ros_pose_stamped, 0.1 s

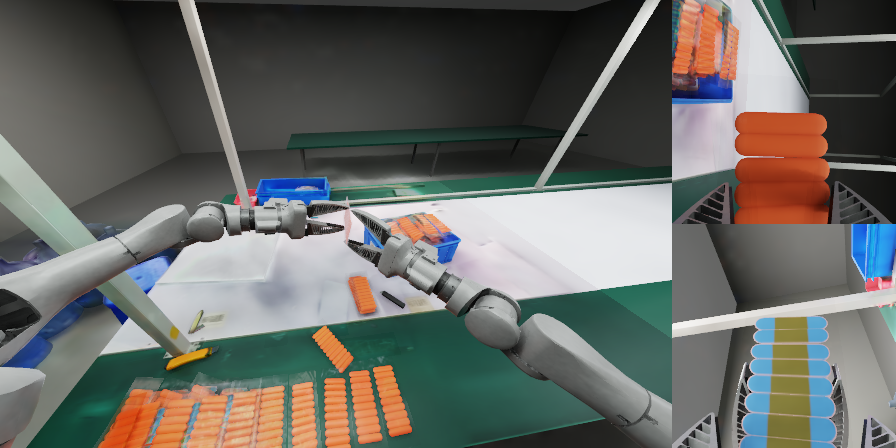R 486 -8 425, 70 71 7, -8 18 -98, 87. L 536 21 426, 34 -92 -20, 8 -18 98, 60. Base. Camera 54 24 733, 83 3 -56, 2 -100 -2
right_pose: {position: {x: 0.4855, y: -0.0076, z: 0.4253}, orientation: {x: -0.605, y: 0.315, z: -0.214, w: 0.699}}
right_gripper: {position: 0.0872}
left_pose: {position: {x: 0.5362, y: 0.0212, z: 0.4262}, orientation: {x: 0.760, y: 0.141, z: 0.110, w: 0.624}}
left_gripper: {position: 0.0601}
base: {forward: 0.0000, left: 0.0000, turn_left: 0.000}

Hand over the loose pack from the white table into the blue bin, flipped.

right_pose: {position: {x: 0.4854, y: -0.0057, z: 0.4251}, orientation: {x: -0.604, y: 0.317, z: -0.212, w: 0.700}}
right_gripper: {position: 0.0884}
left_pose: {position: {x: 0.5362, y: 0.0213, z: 0.4263}, orientation: {x: 0.760, y: 0.141, z: 0.110, w: 0.624}}
left_gripper: {position: 0.0539}
